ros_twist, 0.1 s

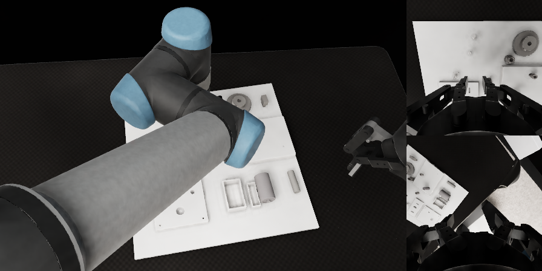R 331 -253 301, -2 0 -100, -67 -74 1, 85. L 576 13 73, 0 0 -100, 16 -99 0, 31. Camera 153 -8 760, 50 0 -87, -1 -100 0

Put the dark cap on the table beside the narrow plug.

right_twist: {linear: {x: 0.000, y: 0.000, z: 0.000}, angular: {x: 0.00, y: 0.00, z: 0.00}}
right_gripper: {position: 0.085}
left_twist: {linear: {x: -0.035, y: -0.109, z: -0.001}, angular: {x: 0.00, y: 0.00, z: 0.00}}
left_gripper: {position: 0.031}
